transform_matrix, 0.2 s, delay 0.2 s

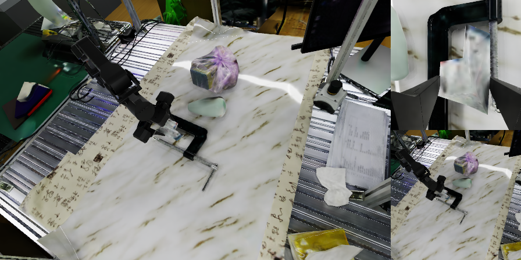R -520 5 75, -27 -25 -93, -16 96 -21, 57. Camera -968 161 686, 48 -28 -83, -71 -68 -18
matrix: -0.949 -0.159 -0.271 -0.520 -0.091 0.964 -0.249 0.005 0.301 -0.212 -0.930 0.075; gripper: 0.057

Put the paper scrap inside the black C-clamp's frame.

matrix: -0.958 -0.152 -0.244 -0.521 -0.091 0.966 -0.244 0.007 0.273 -0.211 -0.939 0.067; gripper: 0.052
